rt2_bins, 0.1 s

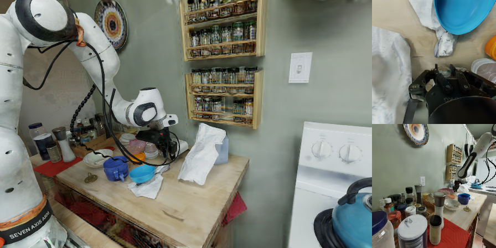R 536 -82 49, 15 -6 -99, 9 99 -5, 42. Camera -80 -617 512, 78 53 -35, 53 -84 -9

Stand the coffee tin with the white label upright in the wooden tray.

0 128 128 137 128 128 128 251
